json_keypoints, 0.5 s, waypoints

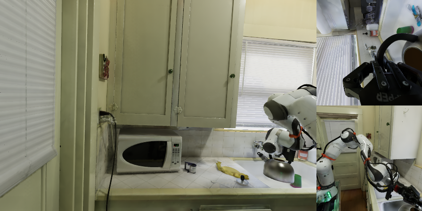R 524 -551 201, 27 -95 -18, 2 19 -98, 21. Camera -164 802 540, 92 -39 -5, -39 -92 6
{"arm": {"points": [491.8, -437.6, 222.8, 523.5, -555.1, 221.3, 524.4, -547.2, 181.3]}}

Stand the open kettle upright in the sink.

{"arm": {"points": [486.2, -497.4, 117.3, 515.0, -614.3, 112.4, 516.0, -611.5, 92.6]}}
